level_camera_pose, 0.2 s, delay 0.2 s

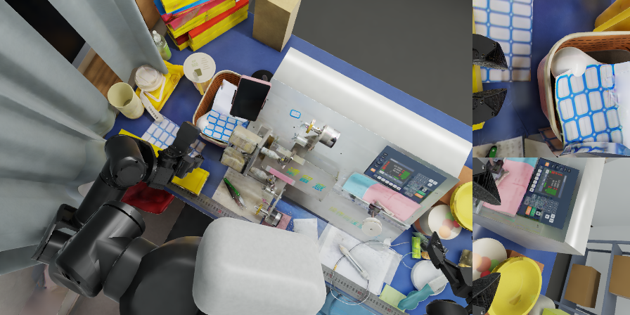R 550 896 -34, 10 59 81, 99 -2 -10, 92. L -132 1075 202, 24 91 34, 83 0 -56, 26. Camera 1118, 0 98 17, 100 0 0
R638724242510559581599498490092 L467769300524591534583500444026

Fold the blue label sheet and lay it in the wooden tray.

L468774298523591534583499444026
